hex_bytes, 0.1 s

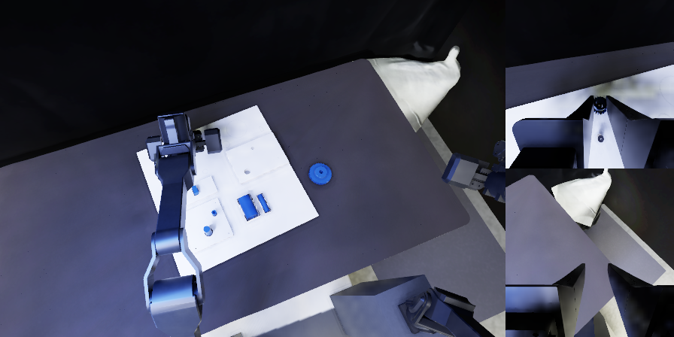R 487 611 240, 19 82 54, 94 0 -34, 28. L -181 749 406, -11 71 70, 99 0 15, 12. Camera 799, 0 92 39, 100 0 0

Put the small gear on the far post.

800800800800800800AC17F27FD817800800800E99
